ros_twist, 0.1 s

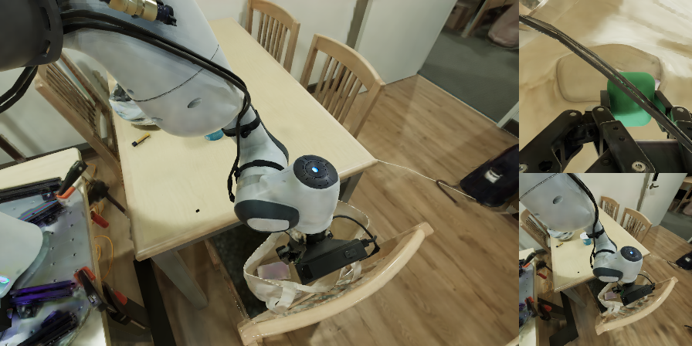R 573 -269 -35, 6 -6 -100, -99 12 -6, 44. Camera 355 -420 605, 31 55 -78, 87 -49 1

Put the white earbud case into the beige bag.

twist: {linear: {x: -0.006, y: 0.001, z: -0.100}, angular: {x: -0.03, y: 0.04, z: 0.25}}
gripper: {position: 0.003}
